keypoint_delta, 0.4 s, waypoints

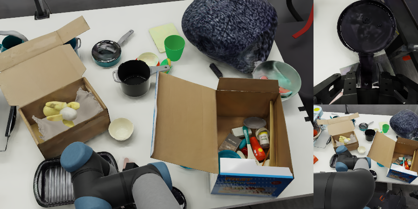R -63 1027 326, 46 88 -9, -20 0 -98, 32. Camera 1052, 0 84 54, 100 0 0

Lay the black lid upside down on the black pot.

R468523508558458494557458485
